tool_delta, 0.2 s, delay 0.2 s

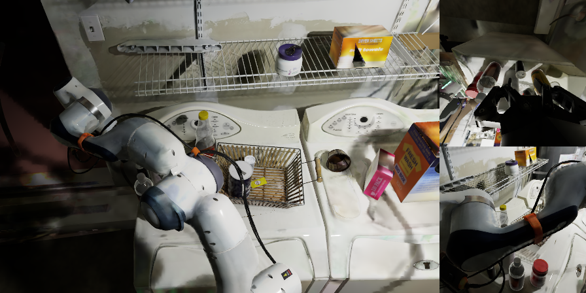R -335 946 784, 35 94 0, -12 4 99, 64. Camera 1102, 0 76 66, 100 -1 0

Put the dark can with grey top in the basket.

R500506528499496507501
